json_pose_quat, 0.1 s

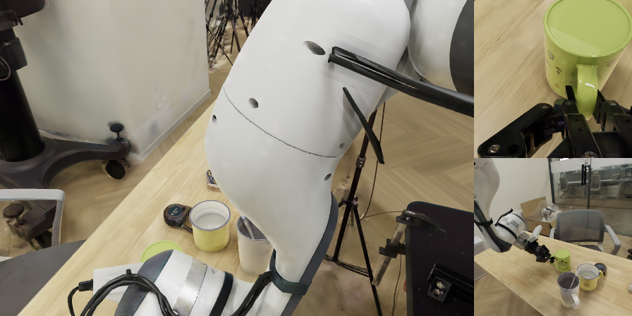R 603 70 59, 37 -65 -66, -87 -50 1, 18. Camera 346 368 663, 27 -76 -59, -94 -34 0
{"arm": {"position": [0.603, 0.070, 0.059], "rotation": [0.210, 0.789, -0.456, 0.353], "gripper": 0.018}}

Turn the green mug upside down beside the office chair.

{"arm": {"position": [0.609, 0.073, 0.058], "rotation": [0.210, 0.786, -0.456, 0.361], "gripper": 0.000}}
